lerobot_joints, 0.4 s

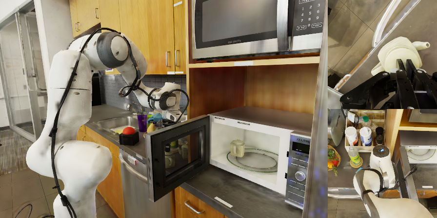R joints 21 10 -12 -122 9 129 63, 542 99 94, -6 8 -100, 88 48 -2, 10. Camera -231 -559 504, 74 65 -19, 65 -76 -4
{"j1.pos": 20.7, "j2.pos": 10.2, "j3.pos": -12.5, "j4.pos": -121.9, "j5.pos": 9.0, "j6.pos": 129.1, "j7.pos": 63.5, "grip.pos": 11}

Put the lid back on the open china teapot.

{"j1.pos": 20.5, "j2.pos": 10.0, "j3.pos": -12.3, "j4.pos": -123.3, "j5.pos": 10.2, "j6.pos": 130.5, "j7.pos": 62.3, "grip.pos": 0}
